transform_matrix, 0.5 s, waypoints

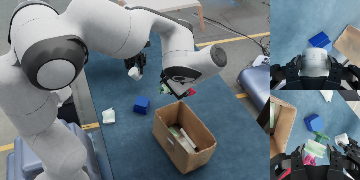R 447 -74 242, -18 51 -84, -45 71 53, 41. L 396 168 117, -14 -74 -66, 56 -60 57, 48. Camera 111 -695 965, 21 65 -73, 95 -31 0
right matrix: -0.874 -0.451 -0.179 0.447 -0.474 0.715 0.514 -0.074 -0.104 0.534 -0.839 0.242; gripper: 0.041
left matrix: 0.816 0.561 -0.137 0.396 0.291 -0.604 -0.742 0.168 -0.499 0.565 -0.657 0.117; gripper: 0.048

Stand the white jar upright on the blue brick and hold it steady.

right matrix: -0.645 -0.759 -0.091 0.420 -0.616 0.446 0.649 -0.034 -0.452 0.475 -0.755 0.244; gripper: 0.002
left matrix: 0.474 0.862 -0.178 0.392 0.459 -0.415 -0.786 0.096 -0.751 0.291 -0.593 0.121; gripper: 0.008
